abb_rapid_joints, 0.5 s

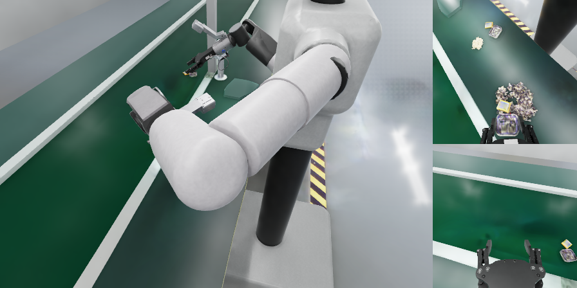R joints -6 14 25 -116 -13 51 50, 468 -327 140, 80 20 -57, 25 -97 1, 70. L joints -90 65 114 -113 -12 1 -55, 324 153 88, -4 -39 -92, -80 57 -21, 50. Camera 65 684 663, 20 -71 -67, -96 -27 0
T_ROB_R: MoveAbsJ [-6.0,14.1,25.2,-116.0,-12.6,51.2,49.7], vmax, fine, tool0;
T_ROB_R: g_MoveTo 70.4;
T_ROB_L: MoveAbsJ [-90.1,65.3,113.6,-112.6,-12.2,0.7,-54.5], vmax, fine, tool0;
T_ROB_L: g_MoveTo 49.6;

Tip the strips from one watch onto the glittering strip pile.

T_ROB_L: MoveAbsJ [-89.5,59.4,110.7,-113.9,14.0,-25.6,-55.0], vmax, fine, tool0;
T_ROB_L: g_MoveTo 39.0;
